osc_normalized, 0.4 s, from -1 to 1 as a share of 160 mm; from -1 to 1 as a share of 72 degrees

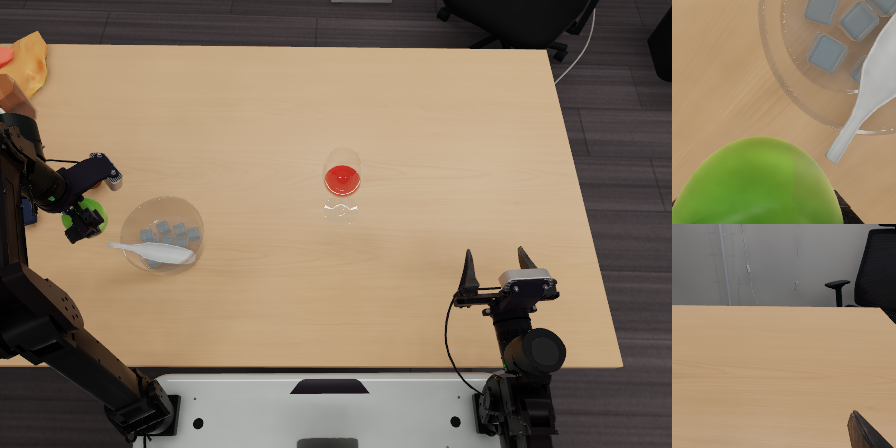R 248 -292 159, 100 7 -2, 7 -100 -3, 88. L 332 443 137, 5 -4 -100, -75 -66 -1, 66. Camera -21 -3 904, 40 -1 -91, -1 -100 1

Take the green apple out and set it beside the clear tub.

[0.000, 0.000, 0.000, 0.000, 0.000, 0.000, -1.00, -0.017, 0.225, -0.406, -0.004, 0.003, -0.136, -0.40]
